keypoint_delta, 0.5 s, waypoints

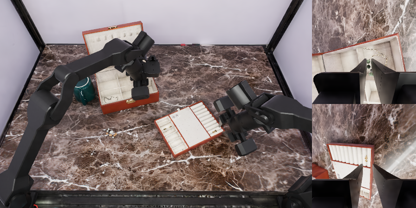R 231 650 353, -23 93 30, 39 37 -84, 19. L -43 652 563, 25 92 29, 8 28 -96, 7. Camera 721, 0 82 58, 100 0 0

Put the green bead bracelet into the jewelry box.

R500500500500500500500500500 L503525504493501496494505487
